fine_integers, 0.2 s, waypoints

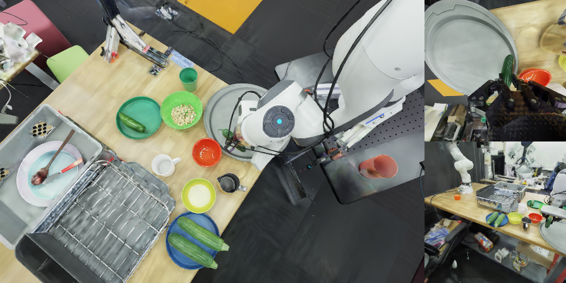R 465 -33 80, 11 -21 -97, 89 46 0, 31. Camera 615 165 854, -9 -27 -96, -94 33 0
46514,-3327,7971,15257,25016,-1871,3076

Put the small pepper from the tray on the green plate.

46587,-3302,8061,15328,24936,-1903,2975
